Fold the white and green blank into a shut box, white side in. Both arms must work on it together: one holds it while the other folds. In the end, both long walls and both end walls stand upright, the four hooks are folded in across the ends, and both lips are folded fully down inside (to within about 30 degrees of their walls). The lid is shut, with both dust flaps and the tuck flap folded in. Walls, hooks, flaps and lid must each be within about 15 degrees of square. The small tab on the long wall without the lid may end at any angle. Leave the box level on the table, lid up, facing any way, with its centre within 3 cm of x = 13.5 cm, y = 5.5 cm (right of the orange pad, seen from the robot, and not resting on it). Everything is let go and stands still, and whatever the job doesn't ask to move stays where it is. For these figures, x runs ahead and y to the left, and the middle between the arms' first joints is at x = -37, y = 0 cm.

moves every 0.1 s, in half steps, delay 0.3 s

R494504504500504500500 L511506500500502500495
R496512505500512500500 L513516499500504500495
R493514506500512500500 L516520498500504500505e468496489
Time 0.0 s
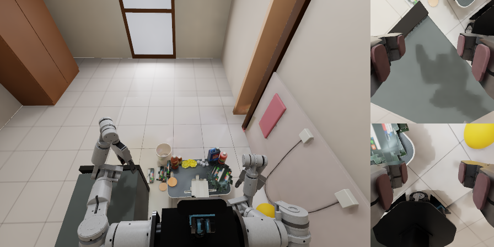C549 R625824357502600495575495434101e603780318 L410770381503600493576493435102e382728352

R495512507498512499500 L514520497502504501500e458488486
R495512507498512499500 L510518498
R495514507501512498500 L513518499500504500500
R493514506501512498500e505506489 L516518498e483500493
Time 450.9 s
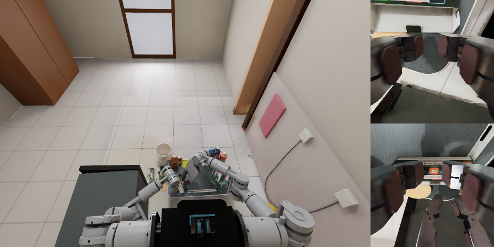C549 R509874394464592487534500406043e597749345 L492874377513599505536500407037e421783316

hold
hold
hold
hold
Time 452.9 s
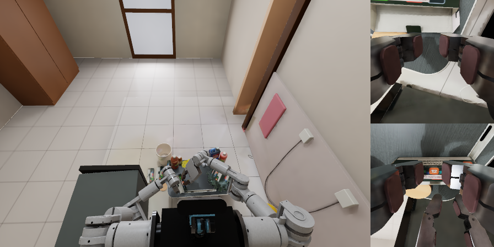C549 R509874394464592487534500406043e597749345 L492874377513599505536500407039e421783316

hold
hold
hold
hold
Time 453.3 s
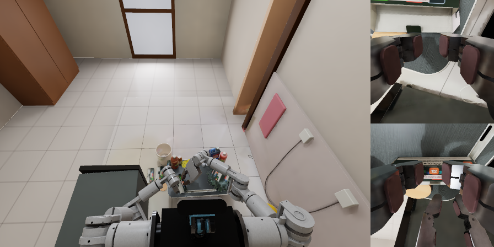C549 R509874394464592487534500406043e597749345 L492874377513599505536500407039e421783316

hold
hold
hold
hold
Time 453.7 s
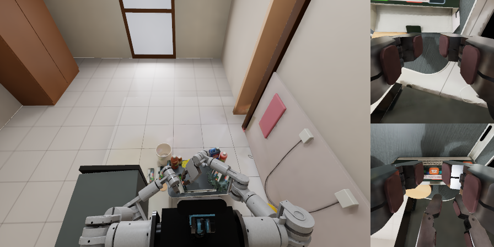C549 R509874394464592487534500406043e597749345 L492874377513599505536500407040e421783316

hold
hold
hold
hold
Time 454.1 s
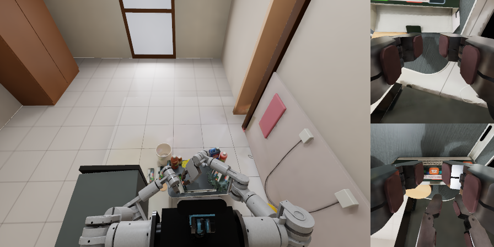C549 R509874394464592487534500406043e597749345 L492874377513599505536500407040e421783316

hold
hold
hold
hold
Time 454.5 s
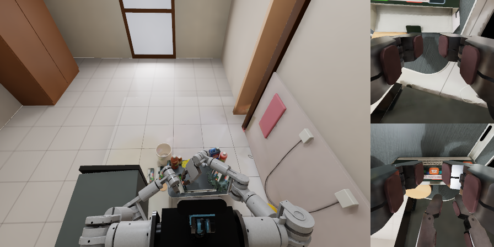C549 R509874394464592487534500406043e597749345 L492874377513599505536500407040e421783316

hold
hold
hold
hold
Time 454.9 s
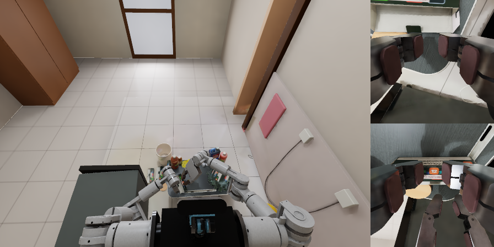C549 R509874394464592487534500406043e597749345 L492874377513599505536500407040e421783316

hold
hold
hold
hold
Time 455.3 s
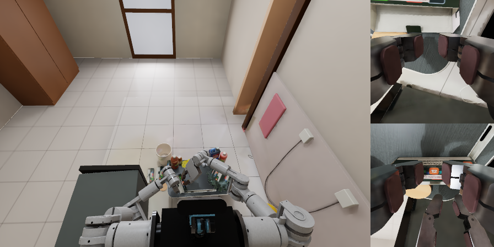C549 R509874394464592487534500406043e597749345 L492874377513599505536500407038e421783316

hold
hold
hold
hold
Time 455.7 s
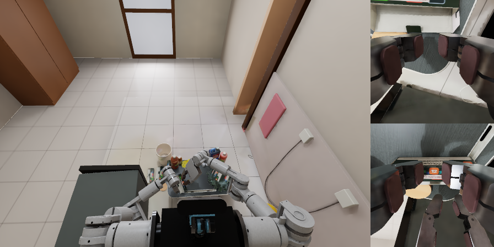C549 R509874394464592487534500406043e597749345 L492874377513599505536500407038e421783316

hold
hold
hold
hold
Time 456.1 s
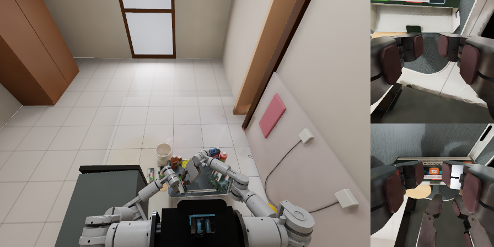C549 R509874394464592487534500406043e597749345 L492874377513599505536500407037e421783316

hold
hold
hold
hold
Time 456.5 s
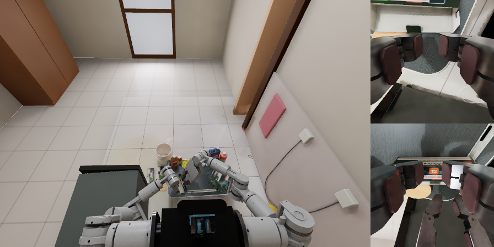C549 R509874394464592487534500406043e597749345 L492874377513599505536500407037e421783316

hold
hold
hold
hold
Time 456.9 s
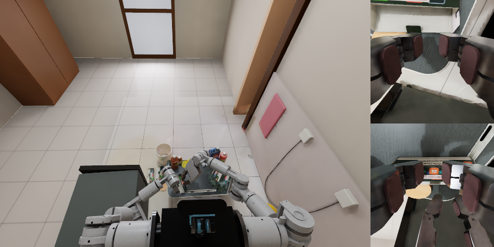C549 R509874394464592487534500406043e597749345 L492874377513599505536500407037e421783316

hold
hold
hold
hold
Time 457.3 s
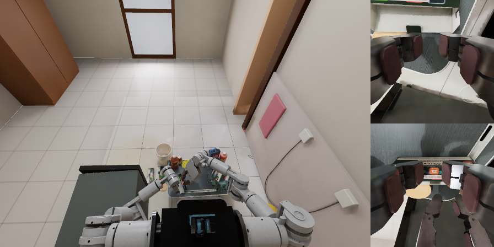C549 R509874394464592487534500406043e597749345 L492874377513599505536500407037e421783316

hold
hold
hold
hold
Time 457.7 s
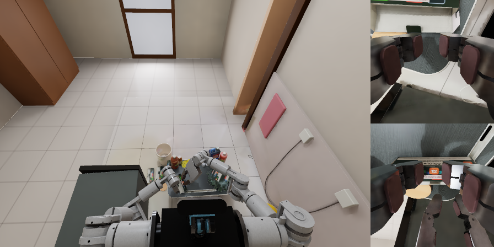C549 R509874394464592487534500406043e597749345 L492874377513599505536500407038e421783316

hold
hold
hold
hold
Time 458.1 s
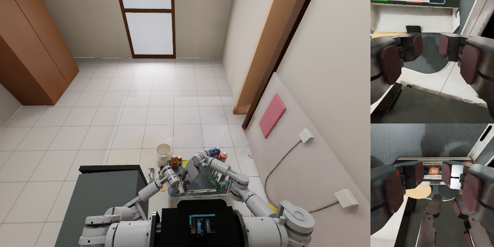C549 R509874394464592487534500406043e597749345 L492874377513599505536500407039e421783316

hold
hold
hold
hold
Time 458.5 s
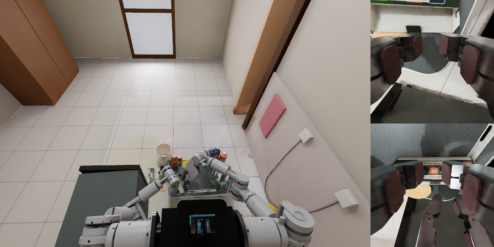C549 R509874394464592487534500406043e597749345 L492874377513599505536500407040e421783316

hold
hold
hold
hold
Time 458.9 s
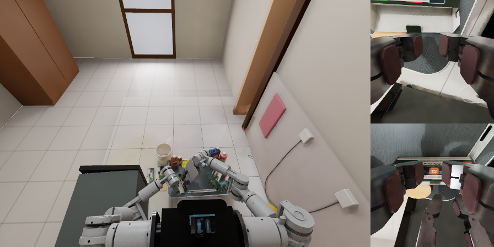C549 R509874394464592487534500406043e597749345 L492874377513599505536500407040e421783316

hold
hold
hold
hold
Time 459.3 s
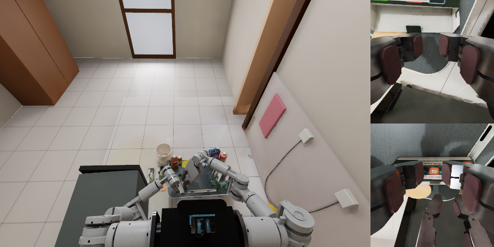C549 R509874394464592487534500406043e597749345 L492874377513599505536500407040e421783316

hold
hold
hold
hold
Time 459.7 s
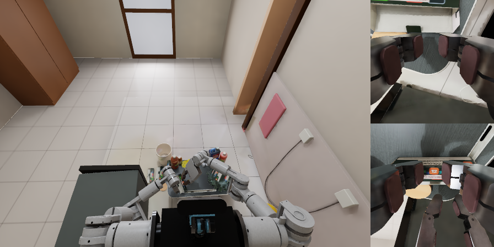C549 R509874394464592487534500406043e597749345 L492874377513599505536500407040e421783316

hold
hold
hold
hold
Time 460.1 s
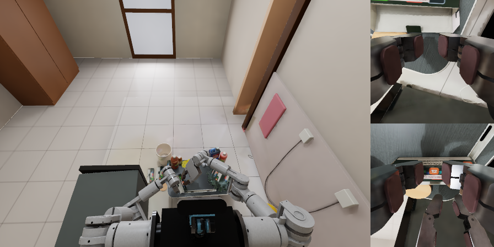C549 R509874394464592487534500406043e597749345 L492874377513599505536500407039e421783316

hold
hold
hold
hold
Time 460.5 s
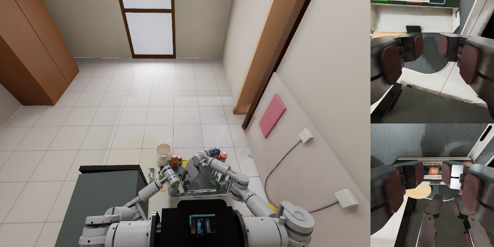C549 R509874394464592487534500406043e597749345 L492874377513599505536500407038e421783316

hold
hold
hold
hold
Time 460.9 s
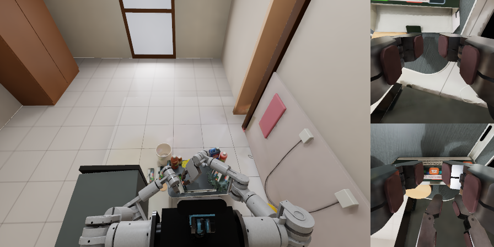C549 R509874394464592487534500406043e597749345 L492874377513599505536500407037e421783316

hold
hold
hold
hold
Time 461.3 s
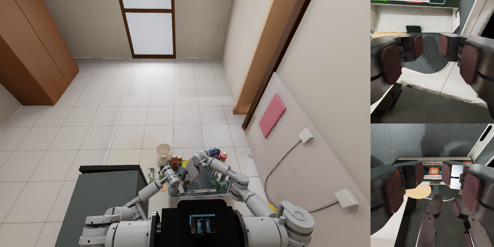C549 R509874394464592487534500406043e597749345 L492874377513599505536500407037e421783316

hold
hold
hold
hold
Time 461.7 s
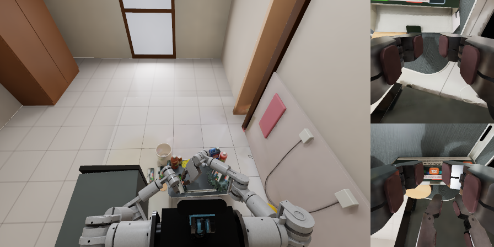C549 R509874394464592487534500406043e597749345 L492874377513599505536500407037e421783316

hold
hold
hold
hold
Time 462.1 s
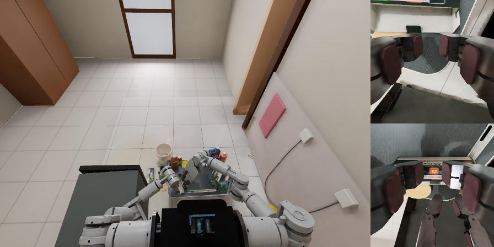C549 R509874394464592487534500406043e597749345 L492874377513599505536500407038e421783316

hold
hold
hold
hold
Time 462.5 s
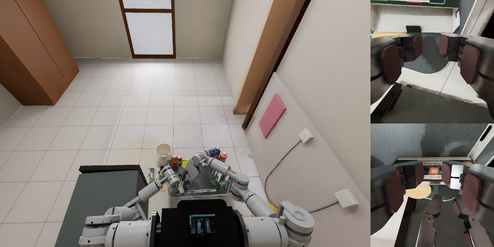C549 R509874394464592487534500406043e597749345 L492874377513599505536500407038e421783316

hold
hold
hold
hold
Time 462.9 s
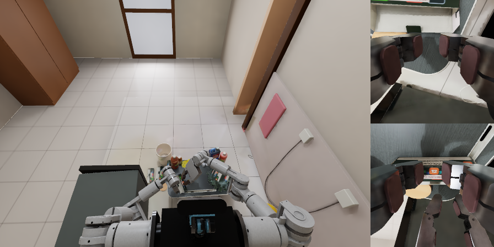C549 R509874394464592487534500406043e597749345 L492874377513599505536500407039e421783316

hold
hold
hold
hold
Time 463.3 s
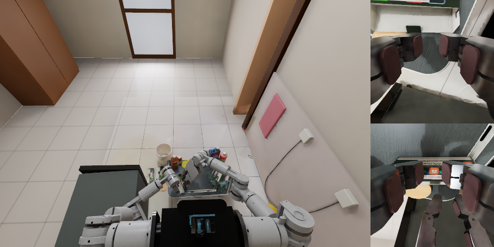C549 R509874394464592487534500406043e597749345 L492874377513599505536500407040e421783316

hold
hold
hold
hold
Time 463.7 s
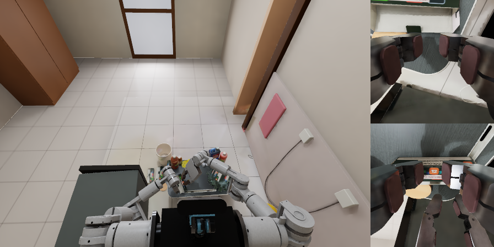C549 R509874394464592487534500406043e597749345 L492874377513599505536500407040e421783316

hold
hold
hold
hold
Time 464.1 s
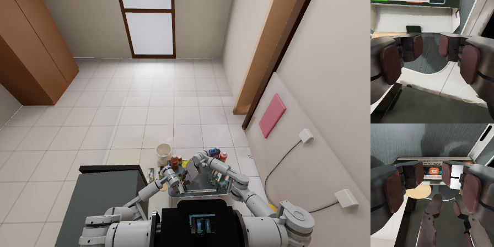C549 R509874394464592487534500406043e597749345 L492874377513599505536500407040e421783316

hold
hold
hold
hold
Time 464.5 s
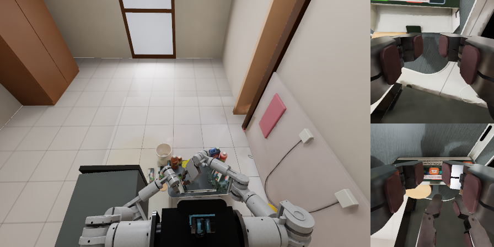C549 R509874394464592487534500406043e597749345 L492874377513599505536500407040e421783316

hold
hold
hold
hold
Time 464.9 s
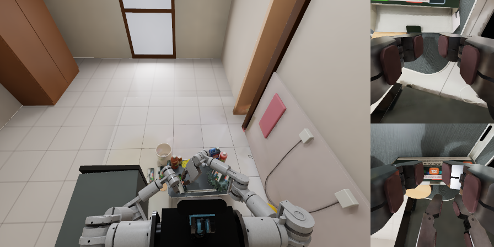C549 R509874394464592487534500406043e597749345 L492874377513599505536500407040e421783316

hold
hold
hold
hold
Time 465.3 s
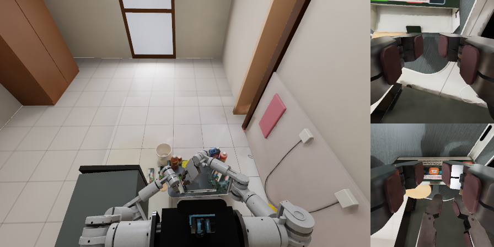C549 R509874394464592487534500406042e597749346 L492874377513599505536500407040e421783316

hold
hold
hold
hold
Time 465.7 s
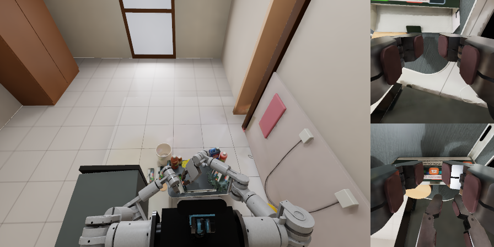C549 R509874394464592487534500406042e597749346 L492874377513599505536500407039e421783316

hold
hold
hold
hold
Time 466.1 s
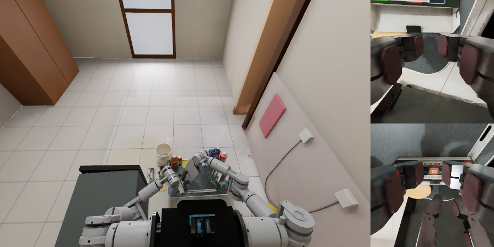C549 R509874394464592487534500406042e597749346 L492874377513599505536500407038e421783316

hold
hold
hold
hold
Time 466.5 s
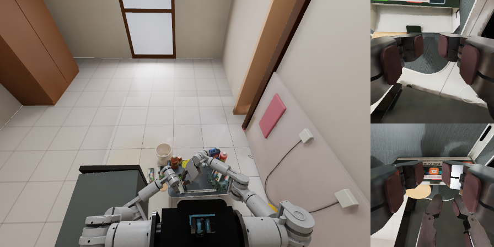C549 R509874394464592487534500406042e597749346 L492874377513599505536500407037e421783316

hold
hold
hold
hold
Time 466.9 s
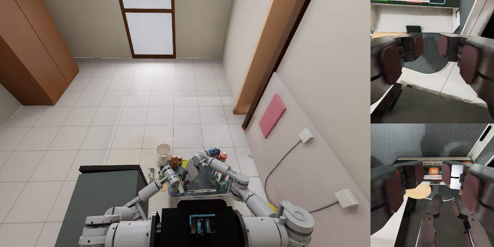C549 R509874394464592487534500406042e597749346 L492874377513599505536500407037e421783316

hold
hold
hold
hold
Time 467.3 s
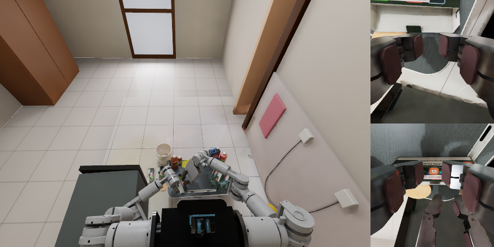C549 R509874394464592487534500406042e597749346 L492874377513599505536500407036e421783316

hold
L498490506
R500498500 L498478510
R500496500 L498476510500498500505
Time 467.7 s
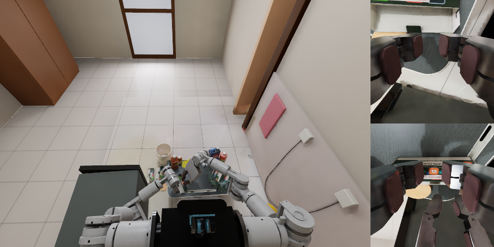C549 R509874394464592487534500406042e597749346 L492874377513599505536500407038e421783316

R502496501 L499474513
L501482509
R500494500 L501490509494484498500
R500492500 L500492511489468495505
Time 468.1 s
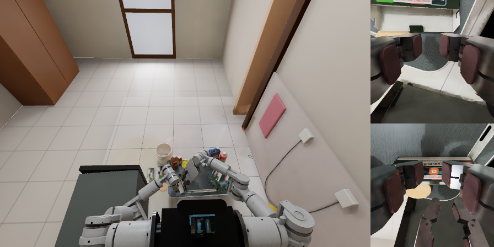C549 R509874394464592487534500406042e597749346 L491870378513599505537500407039e422782317

R505494493499500502500 L500492515488466497505
R509496484498502504500 L502492516488468497500e504482526
R509494480498502506500 L504492517489466495505e496480531
R510496481496502505500 L498492521488466497505
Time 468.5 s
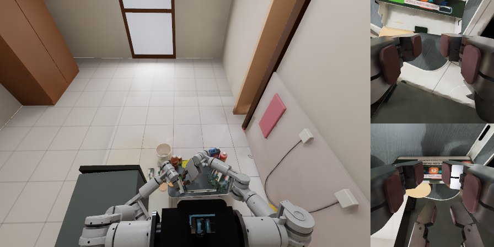C549 R509872394464592487534501406042e600750346 L491868381514599501553493415044e424780320

R508496482496502505500 L498492519488468497500
R508496482498502506500 L502492520488466497505
R509496480498502506500 L503496519488466497507e493480525
R510498481496502505500 L505496519488466497500e486480529
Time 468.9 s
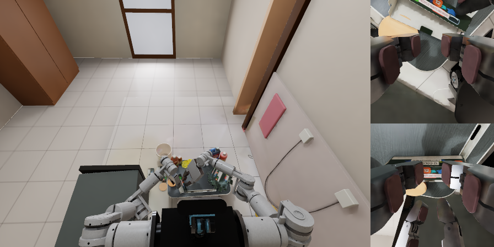C549 R511872390460591486533500406042e609753346 L491866384517598496572485433049e425776325

R505502489 L502496520489468495500
R499506497 L502498520489468491505
R496502498 L505504519488470486505
L507504520487472484500e468494508
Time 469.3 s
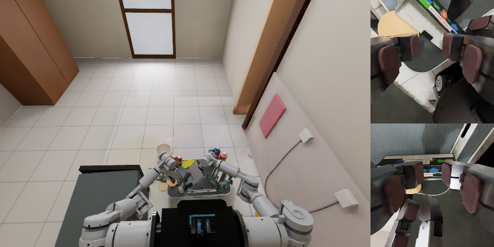C549 R513871386458589484532498405042e615756345 L492866387521598492585478452053e426773328

L507506518489472485500e464496508
Re499508493 L500508520492476488500
Re497510492 L504508510491482490500
L504506510493484491500
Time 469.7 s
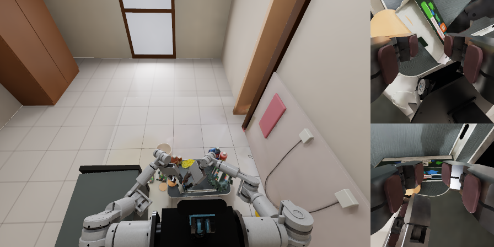C549 R513872386458589484531498405042e615756345 L495866392535593490591464477057e423772330

L506504511493484491500
L505506509493484491500e478502500
L503506508495486491500e475502498
L499506508496488494500
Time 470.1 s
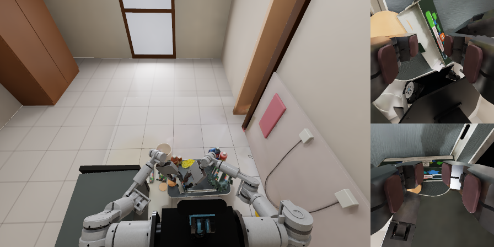C549 R513872386457589484531498405042e615757344 L496867395543590490589456491056e420773330

L503504508496490494500
L504504506496490494500
L502504505496490494500
L503504503495492496500
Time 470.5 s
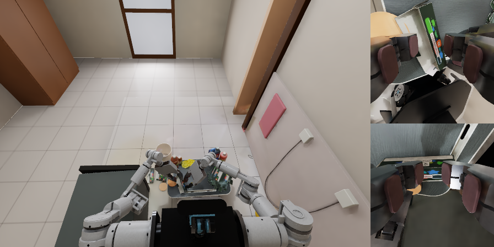C549 R513872386457589484531498405042e615757344 L497868397549587491587451501056e417773329

L503504503497492497500
L502502505499494497500e485500500
L502502505497496497500e483498504
L498502504497496497500
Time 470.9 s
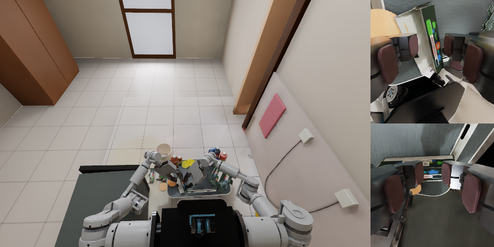C549 R513872386457589484531498405042e615757344 L498869398553585492585448509056e416774328

L501502503499494497500
L503502503499494497500
L503502503497494497500
L501502503497494497500
